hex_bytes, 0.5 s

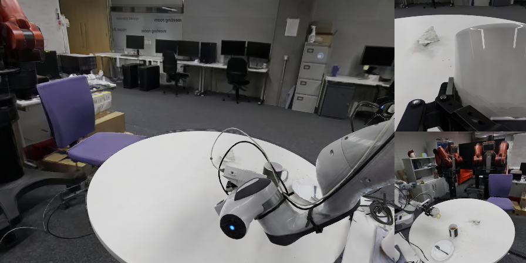R 222 533 784, 32 24 92, 94 4 -34, 82. Camera 676, 2 38 92, 100 -5 0

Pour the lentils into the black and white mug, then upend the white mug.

51576268C86380D7BE85A
